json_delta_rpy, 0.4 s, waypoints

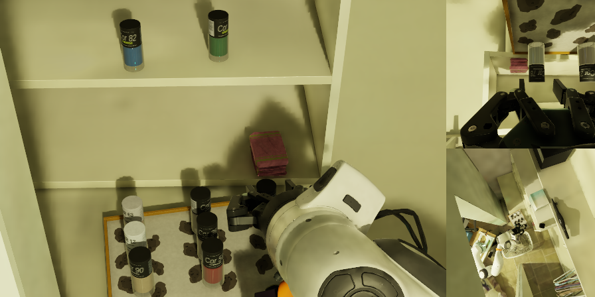R 616 -421 895, 76 -48 -43, 53 85 0, 47. Camera 169 65 1504, 57 -52 -63, -68 -74 -1

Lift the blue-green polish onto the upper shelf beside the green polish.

{"arm": {"position": {"x": 21.5, "y": -13.9, "z": -20.3}, "rotation": {"roll": -0.3, "pitch": -0.3, "yaw": -0.2}}}
